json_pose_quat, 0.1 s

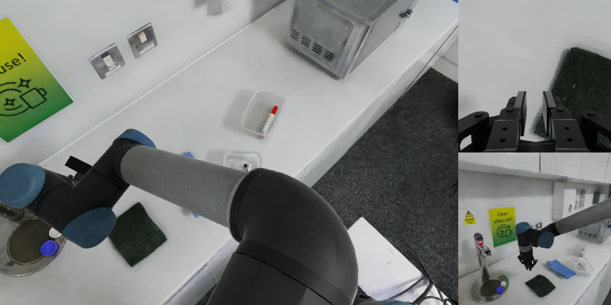R 627 323 87, 10 -18 -98, -91 -42 -2, 15. Camera 229 211 832, 37 -29 -88, -63 -78 -1
{"arm": {"position": [0.627, 0.323, 0.087], "rotation": [0.048, 0.838, -0.536, 0.091], "gripper": 0.015}}

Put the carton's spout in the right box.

{"arm": {"position": [0.589, 0.214, 0.096], "rotation": [0.149, 0.714, -0.672, 0.130]}}
